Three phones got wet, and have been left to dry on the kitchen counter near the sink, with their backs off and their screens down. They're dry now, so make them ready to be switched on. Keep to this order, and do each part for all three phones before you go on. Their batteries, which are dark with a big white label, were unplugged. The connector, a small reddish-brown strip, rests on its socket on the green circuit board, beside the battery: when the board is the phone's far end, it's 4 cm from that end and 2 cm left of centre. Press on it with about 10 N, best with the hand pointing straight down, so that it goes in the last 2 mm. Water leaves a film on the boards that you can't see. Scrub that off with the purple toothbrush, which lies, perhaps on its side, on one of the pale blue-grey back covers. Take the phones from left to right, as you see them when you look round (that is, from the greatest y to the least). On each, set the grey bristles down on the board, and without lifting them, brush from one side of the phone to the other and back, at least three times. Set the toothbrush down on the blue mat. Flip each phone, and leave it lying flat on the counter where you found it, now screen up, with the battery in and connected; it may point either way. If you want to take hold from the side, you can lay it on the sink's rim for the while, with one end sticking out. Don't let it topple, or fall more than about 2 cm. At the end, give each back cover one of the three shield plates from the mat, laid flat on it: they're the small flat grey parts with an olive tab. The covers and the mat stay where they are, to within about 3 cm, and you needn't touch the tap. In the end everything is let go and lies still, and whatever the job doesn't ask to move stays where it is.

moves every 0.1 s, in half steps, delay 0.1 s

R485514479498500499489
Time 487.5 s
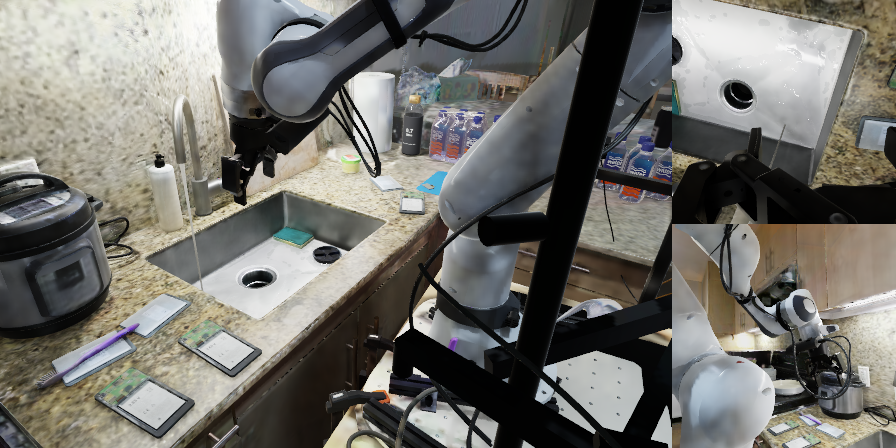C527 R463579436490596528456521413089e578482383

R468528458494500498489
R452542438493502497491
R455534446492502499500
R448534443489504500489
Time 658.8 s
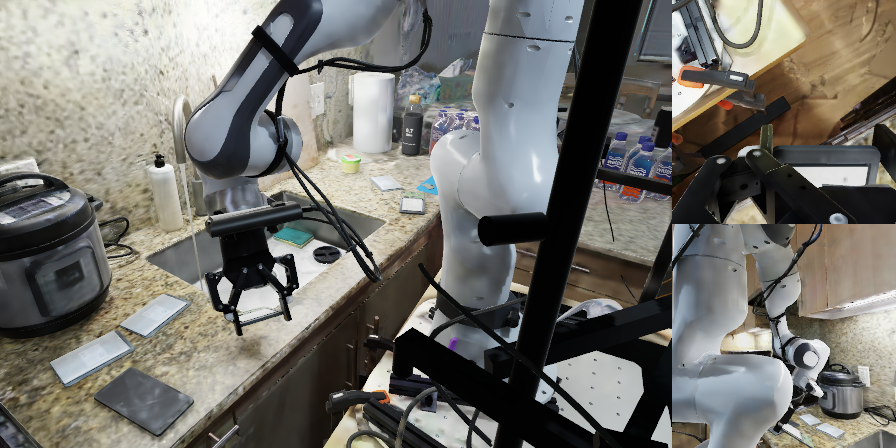C527 R471615385524583450410500457075e542478406

R463458517457528484490
R462462519457526484490
R461468520456526486490
R459472524456524486490
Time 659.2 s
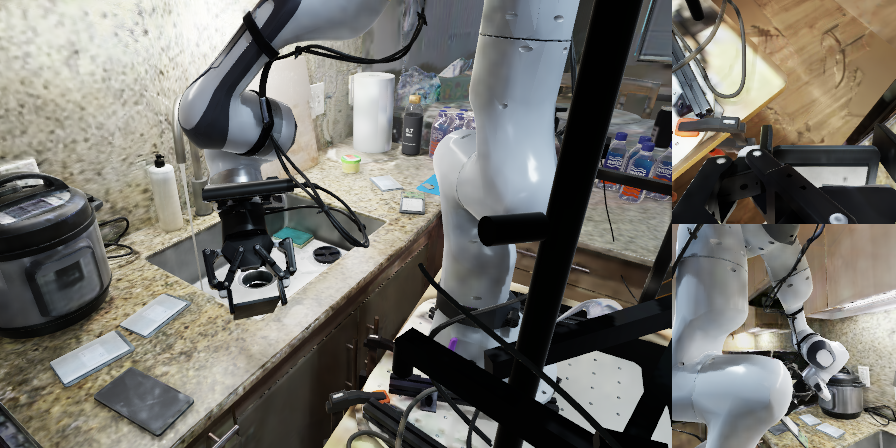C527 R470606385521567429405499470075e539479408

R461476525455522488490
R460478527455520488490
R460482529453518489490
R460486529453516489490
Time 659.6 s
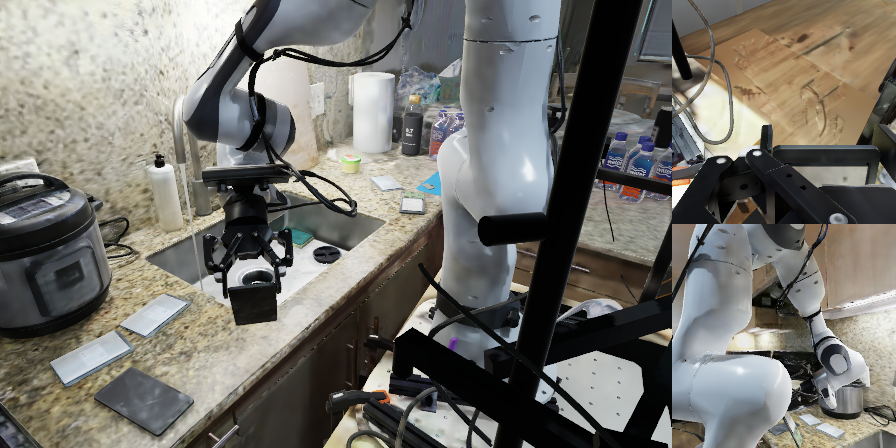C527 R468599385516546413402499481075e532481409

R461494531452514490490
R461502531452514490490
R463512530454510491490
R465520531456508490490
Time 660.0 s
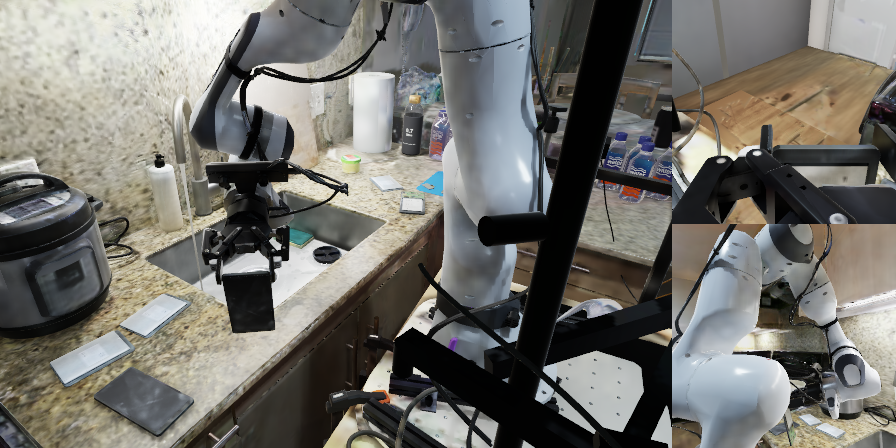C527 R465593387511522403401498489075e520486412

R469526528462506493490
R470528524466504494490
R471528522470502494490
R474526521474500495490
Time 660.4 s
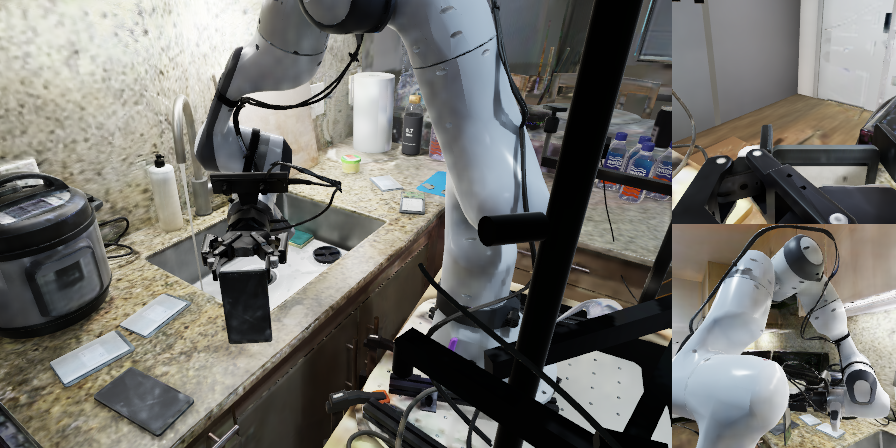C527 R463593389508502400400499492075e508494415

R476526520480500496490
R479526519484500496490
R480530516489500495490
R483536515493500497490
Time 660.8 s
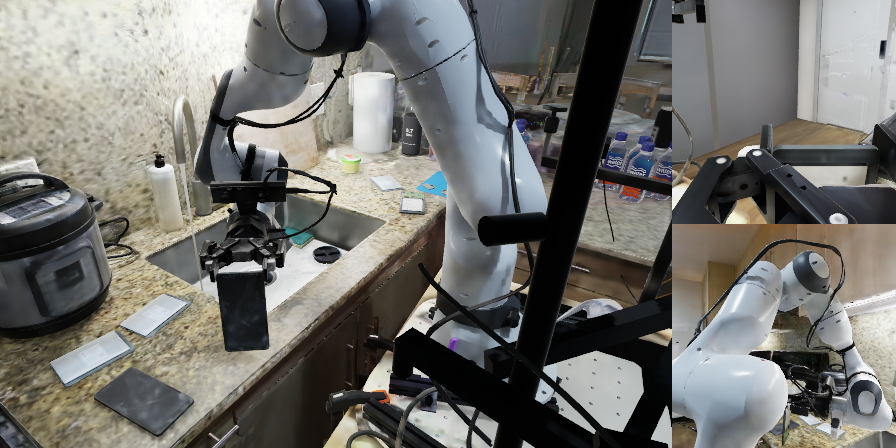C527 R462594390508492401400499492075e501500417

R484540513
R486542512
R486542512
R486542512
